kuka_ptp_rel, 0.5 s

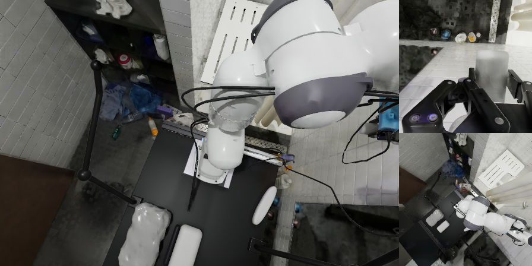R joints -76 -1 7 -125 0 125 18, 187 -495 705, 1 0 -100, 100 4 1, 43. Camera -220 14 1390, 29 9 -95, 31 -95 0

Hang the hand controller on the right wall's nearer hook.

PTP_REL {A1 0.03, A2 0.09, A3 -0.02, A4 -4.37, A5 -4.32, A6 12.32, A7 3.15}
GRIP(2.1)
